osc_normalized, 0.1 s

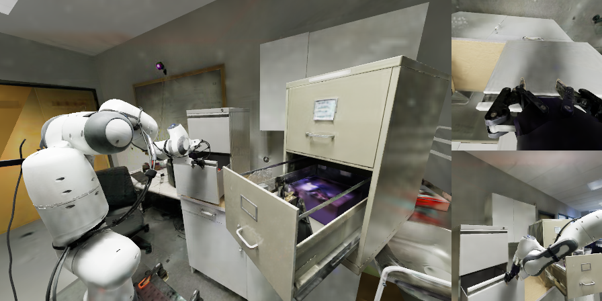R 610 185 293, 50 4 -86, -11 99 -1, 76. Camera -84 -493 639, 81 53 -24, 54 -84 -5

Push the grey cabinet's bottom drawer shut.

[0.078, 0.007, -0.001, 0.005, -0.022, -0.001, -0.74]
